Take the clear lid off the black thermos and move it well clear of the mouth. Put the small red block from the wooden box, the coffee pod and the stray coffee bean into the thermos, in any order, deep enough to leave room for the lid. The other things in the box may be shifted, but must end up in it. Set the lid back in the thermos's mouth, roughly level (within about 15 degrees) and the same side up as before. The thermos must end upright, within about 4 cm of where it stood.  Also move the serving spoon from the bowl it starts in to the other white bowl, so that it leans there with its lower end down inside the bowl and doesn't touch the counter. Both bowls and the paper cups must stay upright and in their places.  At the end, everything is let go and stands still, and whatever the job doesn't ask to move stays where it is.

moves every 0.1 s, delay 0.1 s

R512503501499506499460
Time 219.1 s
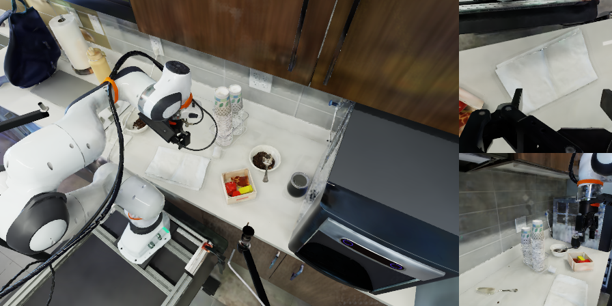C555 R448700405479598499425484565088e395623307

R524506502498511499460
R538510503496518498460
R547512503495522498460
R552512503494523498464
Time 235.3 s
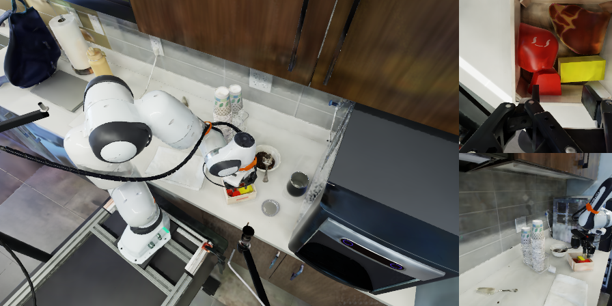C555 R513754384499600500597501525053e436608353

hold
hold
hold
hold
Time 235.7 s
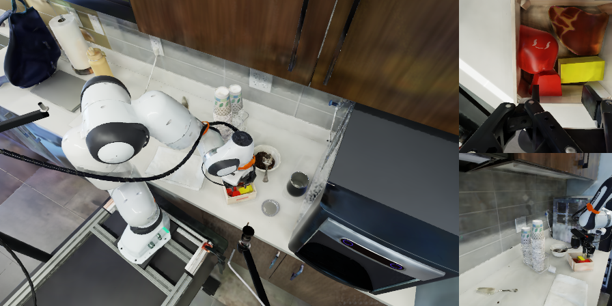C555 R512754384500600500597500524053e435607353

hold
hold
hold
R497509500
R495516499500501501500
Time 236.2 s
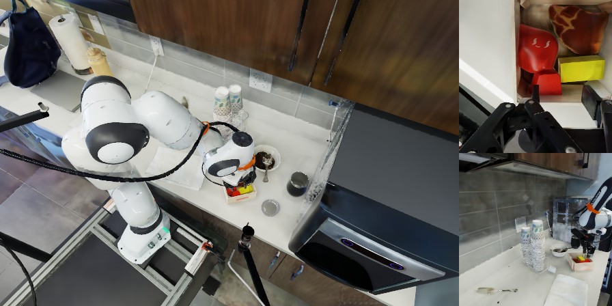C555 R512754384500600500597500524053e435607353

R493521498
R495520499
R496520500
R498518501
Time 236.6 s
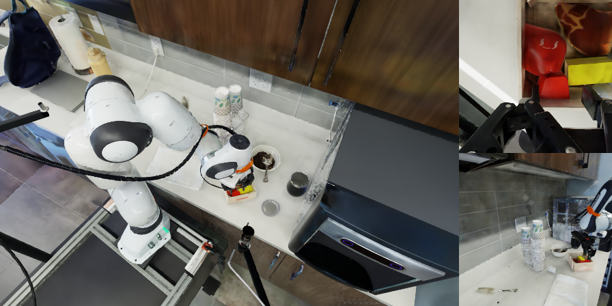C555 R510758383500600500597500524053e437608354

R499517501
R499516501
R499515501
R499515501
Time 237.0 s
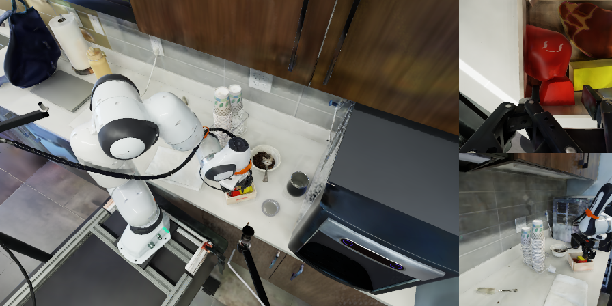C555 R510761383500600499597500523053e440609356

R499513501
R500510501
R500508501
R500506501
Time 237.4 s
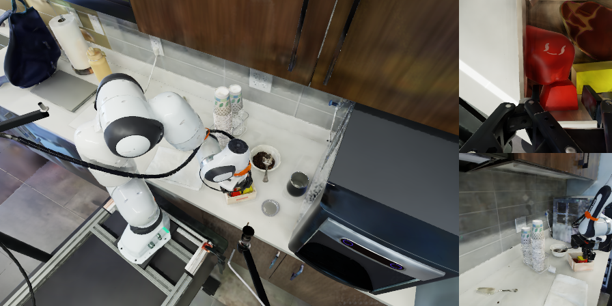C555 R509764383500600499598500522053e442609358

R500506501
R500505501
R500505501
R501504501
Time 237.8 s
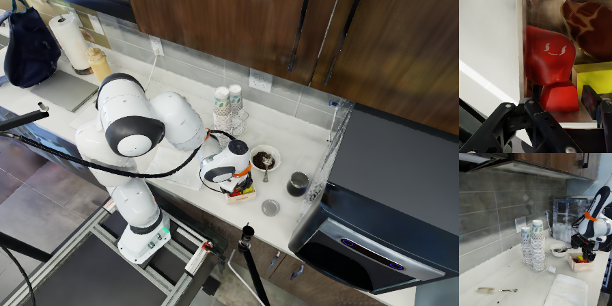C555 R509765383500600500597500523053e443609358

R501502501
R502501501
R503499501
R502499500500501500460
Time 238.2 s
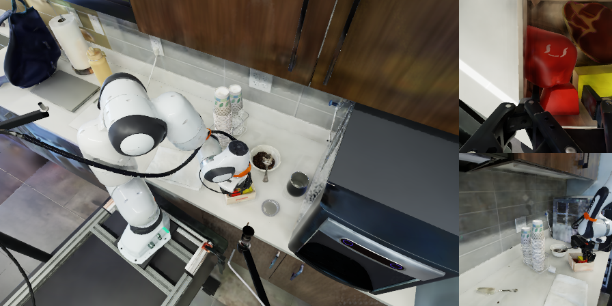C555 R509765383499600500597501523053e443610359

R502499500500501500460
R500500499500501500460
R498501498500501500460
R498501498500501500460
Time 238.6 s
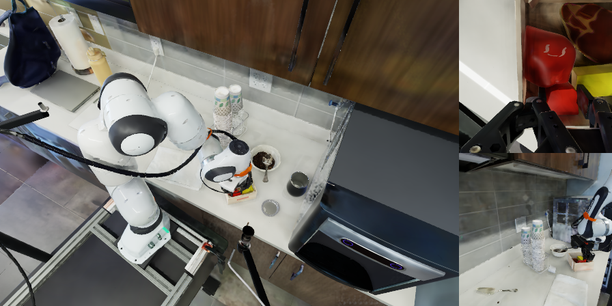C555 R510765384500600500597500523040e444610359

R498501498500501500460
R498501498
R498501498
R498501498
R498501498
R498501498
R498501498
R498501498
R498501498
R498501498
R498489499
R498477499
R499463500
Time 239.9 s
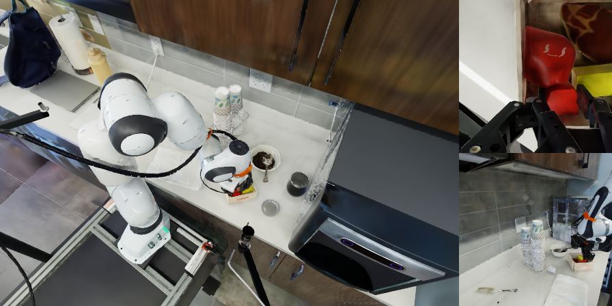C555 R510765383500600500597500522040e442609358

R500450501
R504439502500499499490
R507434503
R520435504499496498490
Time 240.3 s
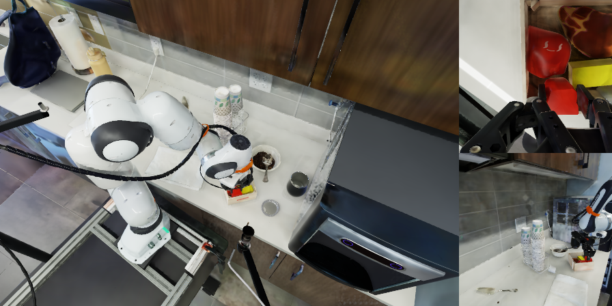C555 R510756383499600500597501523040e436608353

R531439505498494498490
R541450505498493498490
R546460505497492498490
R549470504497491499490
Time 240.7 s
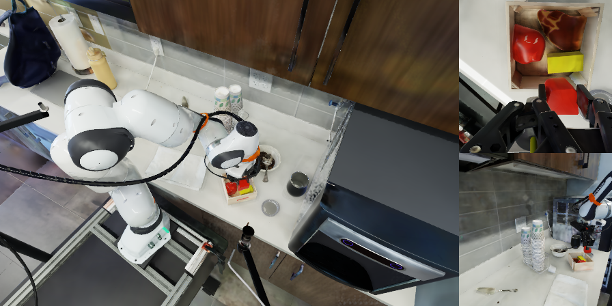C555 R518741385502600500597498526040e428606348

R552477503496491499490
R554482503496491500490
R556485503495491500490
R557486504495491500490
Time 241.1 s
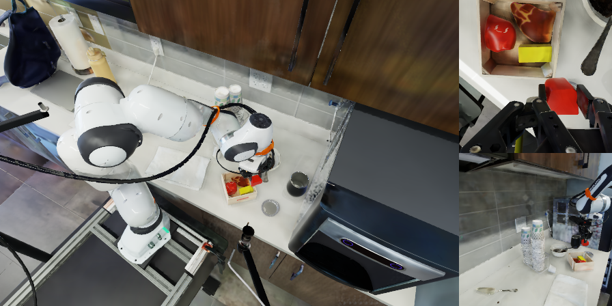C555 R532734386504600499594496533040e434607352

R557486505496491500490
R557487506496491500490
R557487506496491501490
R557488507497492501490
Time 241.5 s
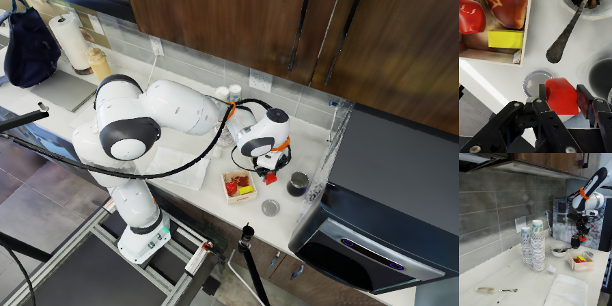C555 R547732387506600496592496539040e444610357

R557488508497492501490
R556492508497492501490
R552494508497492501490
R543496508498493501490
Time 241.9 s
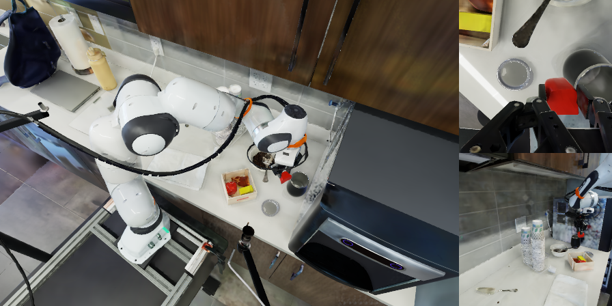C555 R561731388507600495589496545040e453614362

R537498507498494501490
R531499507498494501490
R526499506498495501490
R523498506499495501490
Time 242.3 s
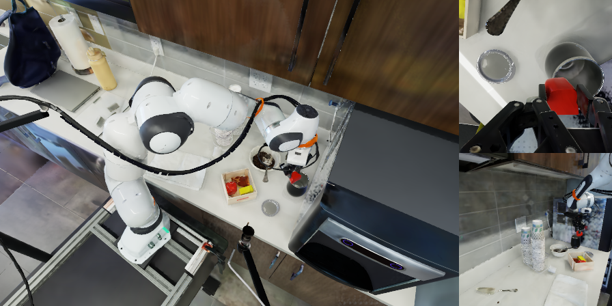C555 R569733389507600494588497548040e459617365

R519496506499496501490
R517495505499496500490
R514493505499496501490
R513493506499496501490
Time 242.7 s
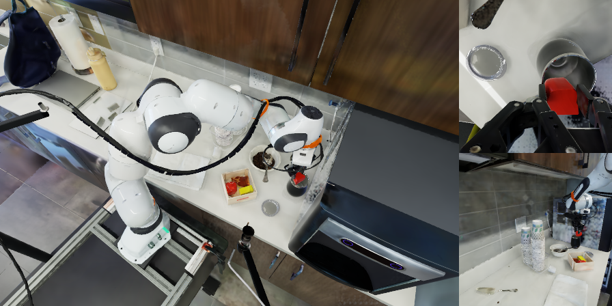C555 R573735389507599493587497549040e463620367

R513494506499496501490
R513495506499496501490
R511494505500497501490
R509493505
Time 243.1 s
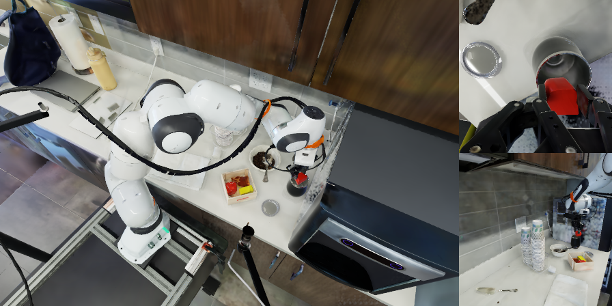C555 R575736389508599492586497550040e465621368

R507491505
R506490505
R505490506500497501490
R504490506500497501490
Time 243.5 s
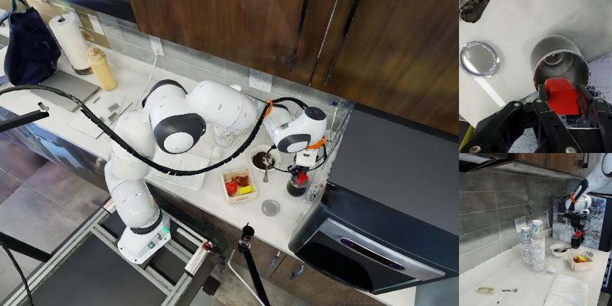C555 R576736389508599493586497550040e465622368

R504492505
R502495504
R501499503
hold
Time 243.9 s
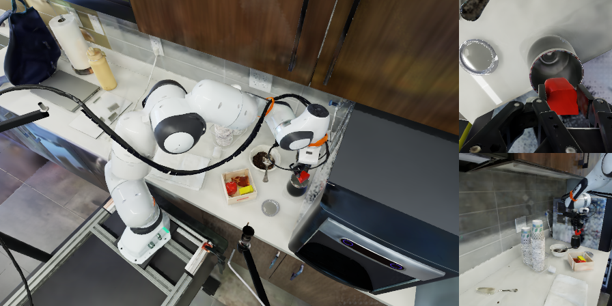C555 R577734390507600493585498552040e465622368

hold
hold
hold
hold
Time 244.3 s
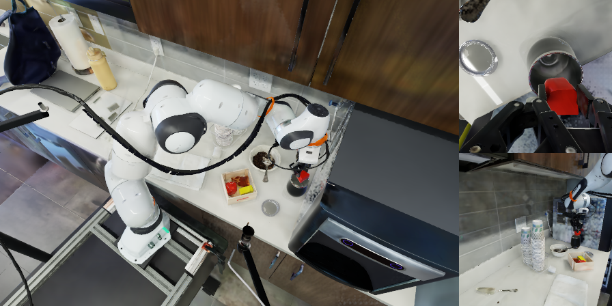C555 R577734391507600493585498553040e466622369

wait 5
R499508500
R499518502
R500527501
R501534500
R502528499
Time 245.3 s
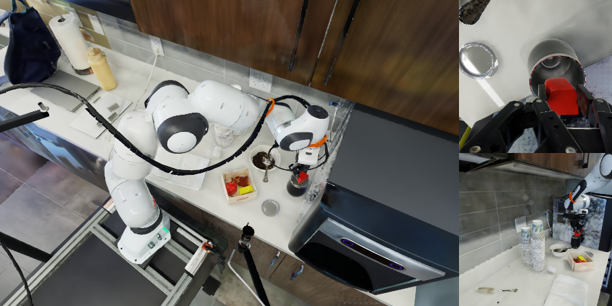C555 R577738391506600493585499552040e467623369

R502527499
R502523499
R502521498
R502517498
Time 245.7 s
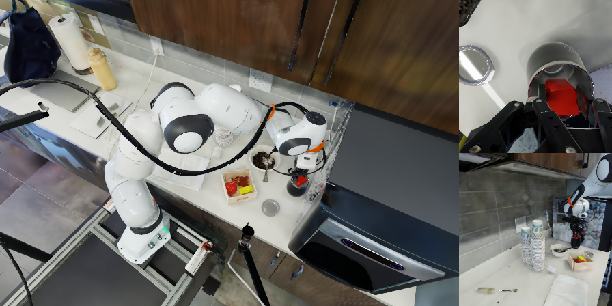C555 R577746391505600492585500552040e470626371

R502515498
R502513498
R501513498
R501513498
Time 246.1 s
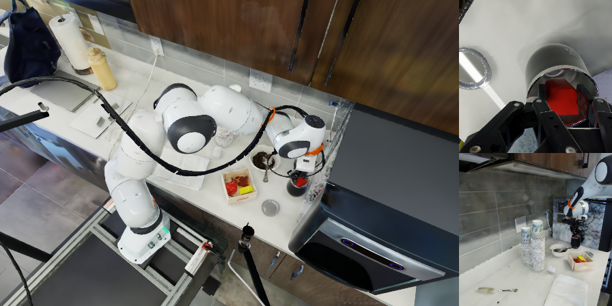C555 R577749391505600492585500552040e471627372

R501514497
R501513497
R501510497
R501507498
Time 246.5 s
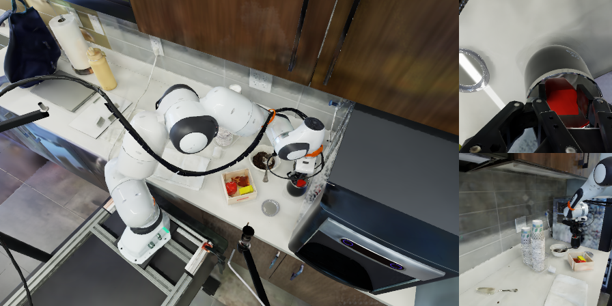C555 R578751391506600492585500552040e472628373

R501504498
R501503498
R501503498501499498514
R501503498
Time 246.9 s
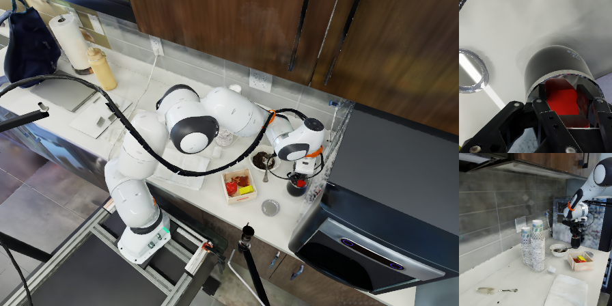C555 R578752391506599492585499552040e473629373

R500504498
R498503499500500499496
R497502500
R497502500
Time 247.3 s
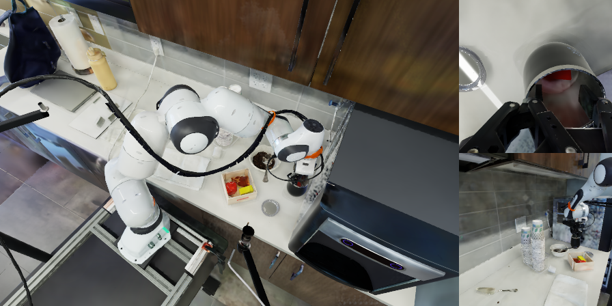C555 R579752390507599492585498552045e473629372

R497502500
R498499501
R500497501
R500497501
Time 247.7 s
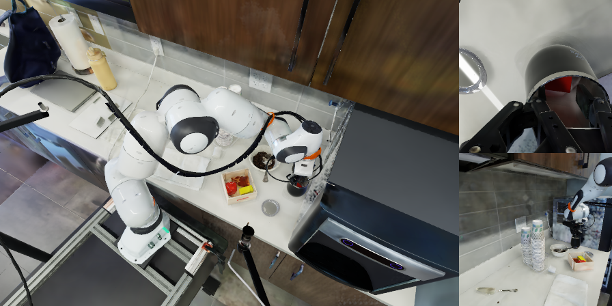C555 R578754390508599492585498553041e473629373

R500497500
R500497500
R500497500
R500497500
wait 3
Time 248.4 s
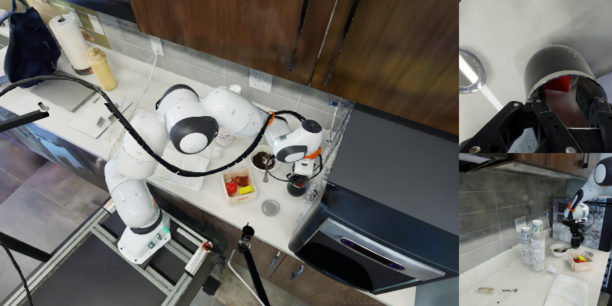C555 R578753390508599493585497553041e473628372

hold
hold
R498489500500500501495
R497477501500500501495
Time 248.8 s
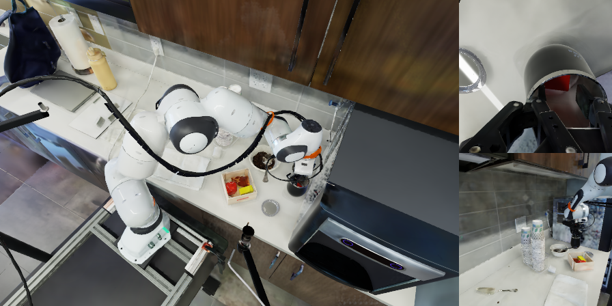C555 R578753390508599492585497552040e472628372

R496463503
R496454504
R487455509502508501500
R477460513503516501500
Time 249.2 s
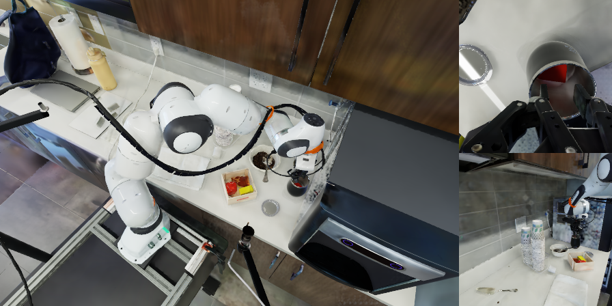C555 R577741391507599493586497551035e468624370

R466476516503522501500
R457489518504525501500
R452503518504526502500
R450511517504526502500
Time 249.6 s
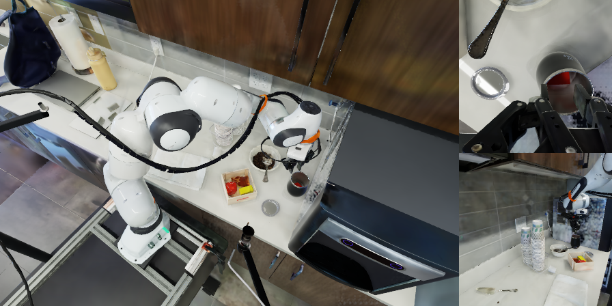C555 R569735396505600494595497532035e462620369

R453515516505526502500
R459516515505524501500
R469514512505519500500
R476512510505516499500
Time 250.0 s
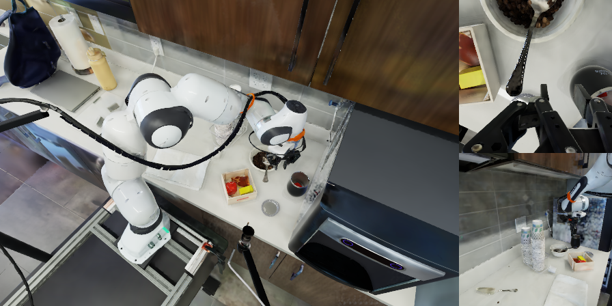C555 R555739401500600495600500508035e456617369

R482511509505515499500
R485510508504513499500
R488509507504511499500
R490507507504509498500
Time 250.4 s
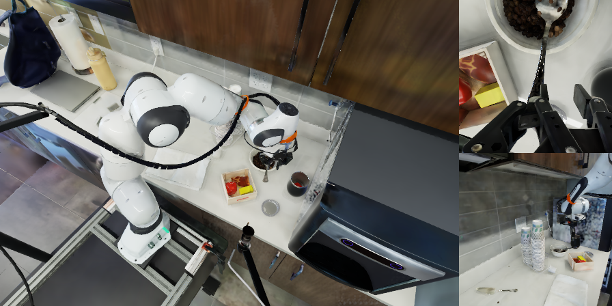C555 R549743403499600496600501494035e454616369

R492506507504508498500
R494503506503506498500
R495503505503506498500
R496504505503506498500
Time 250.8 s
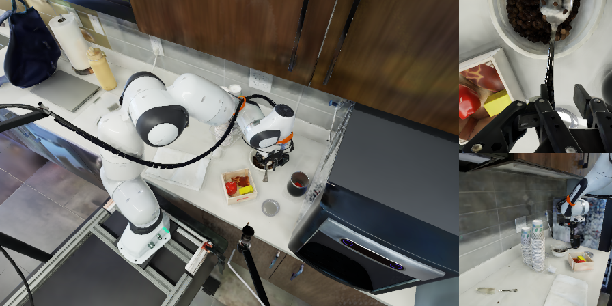C555 R546745404499600497599501488035e454615369

R496505505504506499500
R498504505504505499500
R500502504503504498500
R502501504503502498500
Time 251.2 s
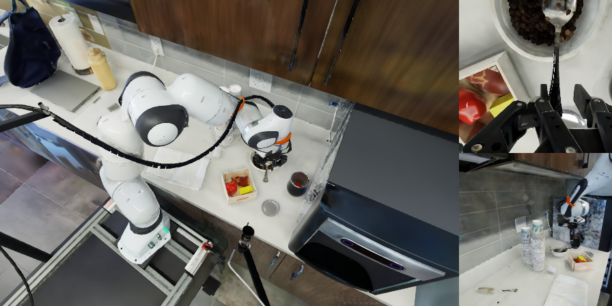C555 R544746404498600498599502484035e453615369

R502500504503502498500
R502500503503501498500
R502500503503501498500
R501500502
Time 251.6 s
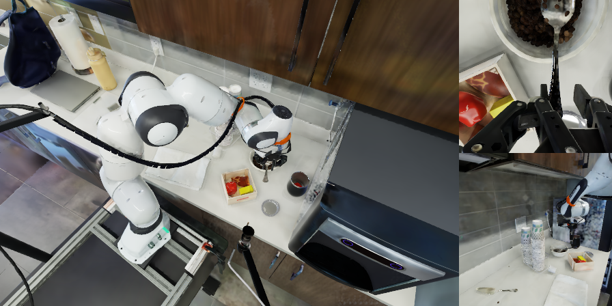C555 R545746405499600499598501482035e453615369

hold
hold
hold
hold
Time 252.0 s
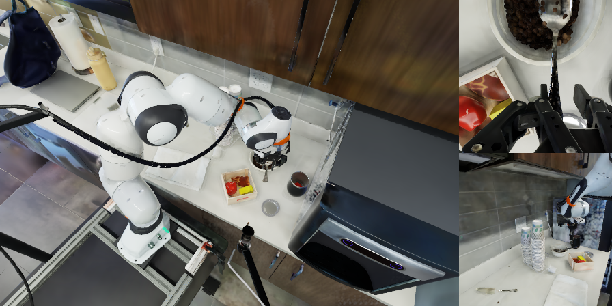C555 R545746405500600500598500481035e453615369

hold
hold
hold
hold
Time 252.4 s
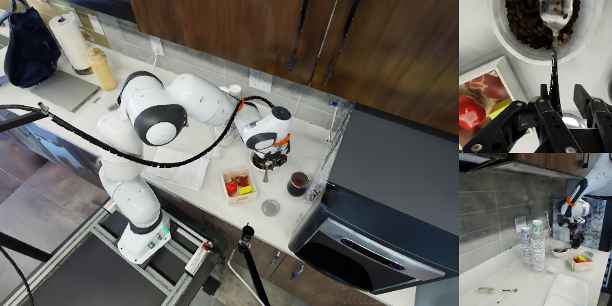C555 R545746405500600500598500482035e453615369

R500511502500502500500
R500518503
R500522503499503500500
R501525503
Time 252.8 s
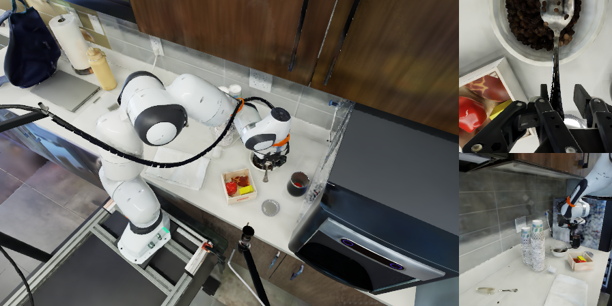C555 R544747405500600501598500481035e453615369

R503524504
R503522504
R504519503
R504517503
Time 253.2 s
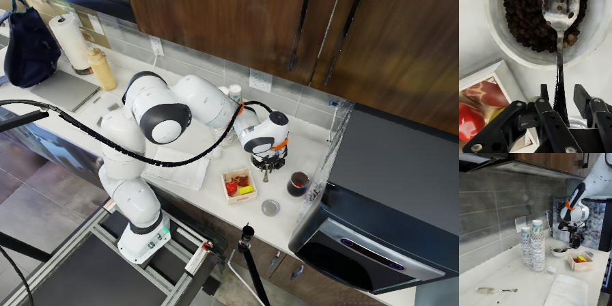C555 R544753405500600500598500480035e455617371

R503516504
R503516504
R503516504
R503513503
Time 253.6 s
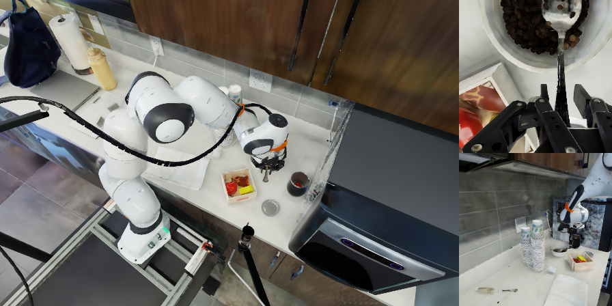C555 R544756405500600500598500480035e456618373

R503510503
R503508503
R503506503
R503506503
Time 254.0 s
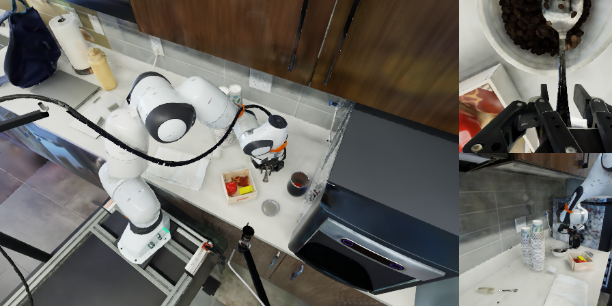C555 R544757405500600500598500479035e457619373

R504506503
R504505502
R505503501
R504501500500500500464
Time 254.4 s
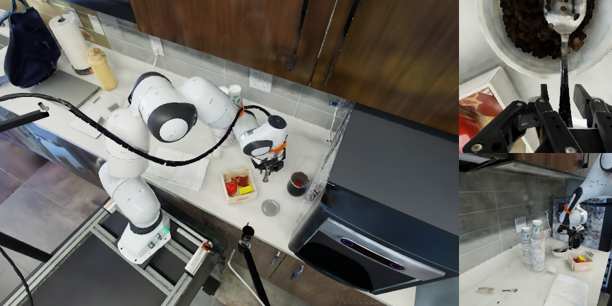C555 R544759406500600500598500480035e458619374

R503499500500500500464
R501499500500500500467
R500499500500500500476
R499499500500500501486
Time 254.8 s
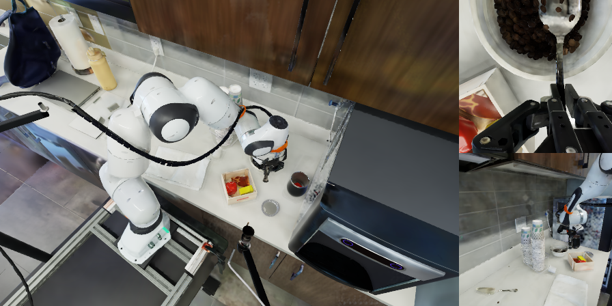C555 R545759406500600500598500479013e459620374

R498499500500500501488
R498499500500500501488
R498499500500500501488
hold
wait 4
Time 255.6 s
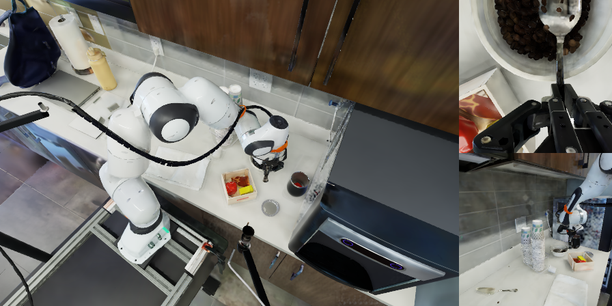C555 R545759406500600500598500479012e459620374

hold
R499488500
R500476500
R498462499
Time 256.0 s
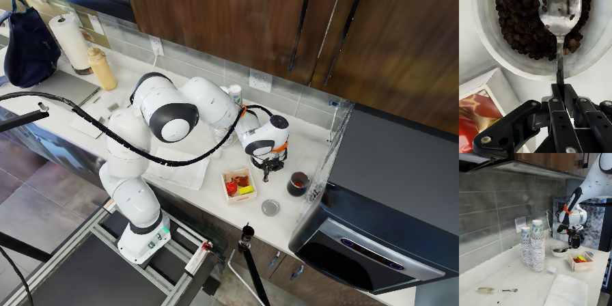C555 R545758406499600500598501479012e458619374

R496452498500499499490
R483453496499494499490
R470457495499491498490
R457465495499488498490
